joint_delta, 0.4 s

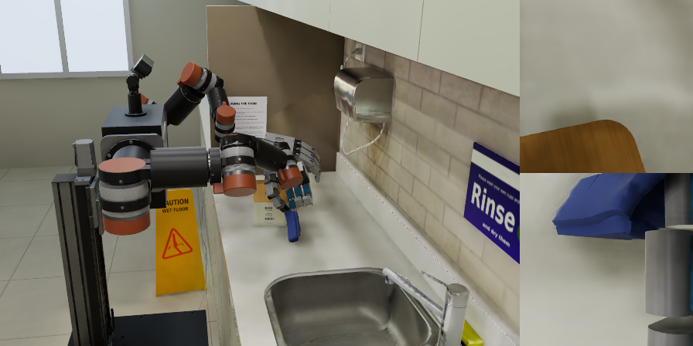R joints 0 91 142 48 -17 21 -80, 503 -124 80, 2 -63 -78, -80 -48 36, 0, tips -97 -78 125, -87 -93 122, -50 -87 90, -26 -103 88. L joints -50 112 -160 84 -58 -69 93, 531 114 121, 2 40 -92, 97 23 12, 144, tips -104 34 147, -157 205 127, -125 219 128, -95 235 127. Camera 173 -1768 840, 13 93 -34, 99 -14 0

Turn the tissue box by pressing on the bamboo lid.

R506498494504500505507500t500500500m500500501 L502501503494501505503501i500501500r500500500
